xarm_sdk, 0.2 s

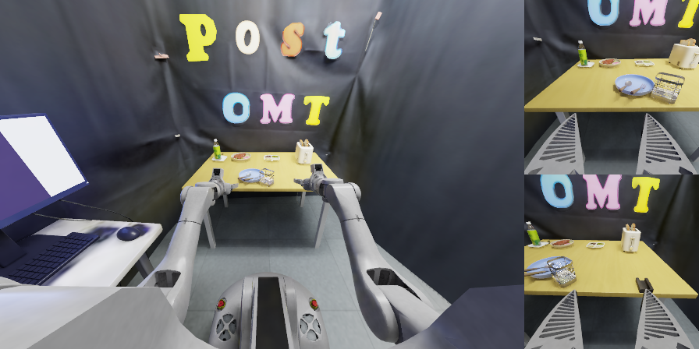R 521 -225 157, 92 0 -40, 1 -100 1, 119. L 514 234 131, 90 1 -44, 0 -100 -2, 119. Base. Camera -242 24 588, 89 0 -46, 0 -100 0
right.set_servo_cartesian([521.1, -225.3, 157.4, 178.0, -66.4, 2.3])
right.set_gripper_position(841)
left.set_servo_cartesian([514.2, 234.4, 131.4, -177.0, -63.9, -2.9])
left.set_gripper_position(840)
base.move(0.0, 0.0, 0.0)

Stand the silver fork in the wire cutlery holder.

right.set_servo_cartesian([521.1, -225.3, 157.7, 178.0, -66.4, 2.3])
right.set_gripper_position(840)
base.move(6.4, 1.8, 0.9)
